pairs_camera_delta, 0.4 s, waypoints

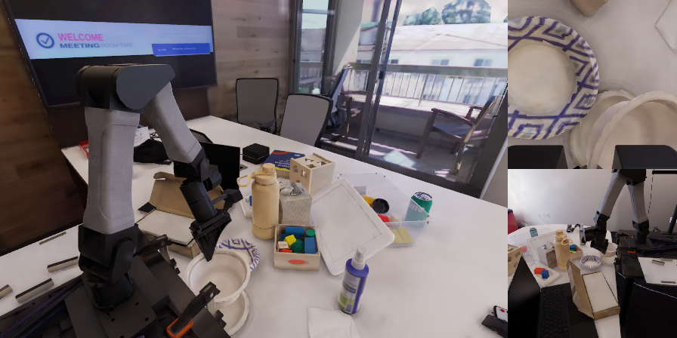R -121 226 642, 40 90 16, 44 -4 -90, 8. Camera 592, -2 -90 -44

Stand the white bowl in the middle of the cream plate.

position x=+0 y=+1 z=-2 rotation rx=-0.7 ry=-0.6 rz=-0.4 grip=-1
